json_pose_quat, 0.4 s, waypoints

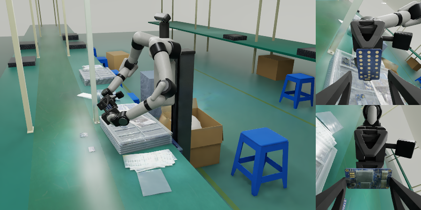R 381 -7 216, 11 99 -7, 56 0 83, 59. L 383 33 216, -13 -99 2, -81 11 58, 49. Base. Camera 648 1681 853, -31 -89 -34, -95 32 0
{"right": {"position": [0.381, -0.007, 0.216], "rotation": [0.163, -0.251, -0.688, -0.660], "gripper": 0.059}, "left": {"position": [0.383, 0.033, 0.216], "rotation": [0.653, 0.600, -0.361, 0.289], "gripper": 0.049}, "base": [0.000, 0.000, 0.000]}

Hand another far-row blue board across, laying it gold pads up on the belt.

{"right": {"position": [0.383, -0.009, 0.215], "rotation": [0.163, -0.258, -0.682, -0.665], "gripper": 0.054}, "left": {"position": [0.386, 0.018, 0.220], "rotation": [0.660, 0.592, -0.356, 0.296], "gripper": 0.050}}
